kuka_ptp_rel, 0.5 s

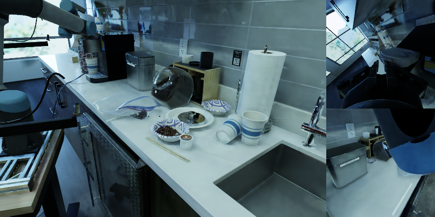R joints -123 -72 90 -173 -61 18, 189 758 388, 2 93 -37, 85 -22 -48, 18. Camera 391 -888 460, 22 89 -40, 97 -23 1

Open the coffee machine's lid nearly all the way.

PTP_REL {A1 -2.04, A2 1.19, A3 -8.32, A4 13.95, A5 4.80, A6 5.18}
GRIP(18.3)
